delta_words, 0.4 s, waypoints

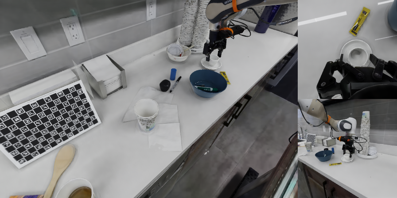R 383 510 797, 12 97 -21, -88 0 -48, 87. Camera 556, 1 73 68, 100 -1 0

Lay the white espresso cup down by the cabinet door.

R left 1 up 4 near 3 tipaway 0
